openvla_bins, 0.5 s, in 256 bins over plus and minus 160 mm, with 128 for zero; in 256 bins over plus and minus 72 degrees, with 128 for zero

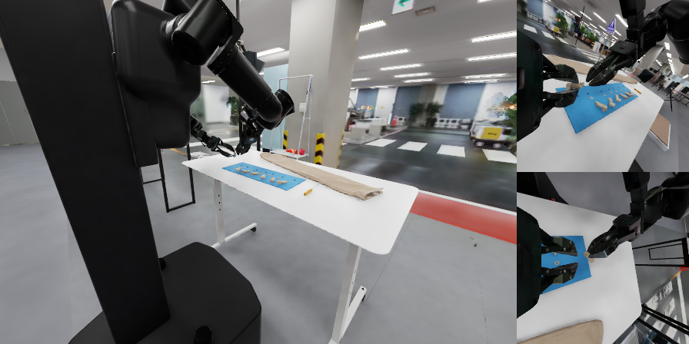R -110 -109 1138, -43 60 68, 79 -13 60, 18. L -154 -112 1171, 88 46 -6, -47 88 -11, 15. Camera 361, 0 -94 -33

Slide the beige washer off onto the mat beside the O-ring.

109 125 136 127 128 132 52 128 128 128 128 128 128 0
